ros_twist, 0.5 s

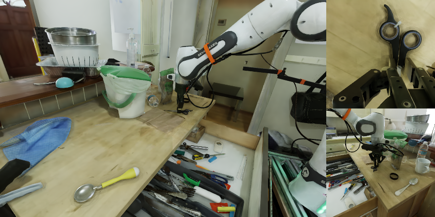R 576 -268 13, 0 0 -100, -26 96 0, 22. Camera 465 538 423, 22 -87 -45, -96 -27 6

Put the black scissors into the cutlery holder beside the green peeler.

twist: {linear: {x: -0.013, y: 0.022, z: 0.076}, angular: {x: 0.01, y: 0.00, z: -0.02}}
gripper: {position: 0.000}
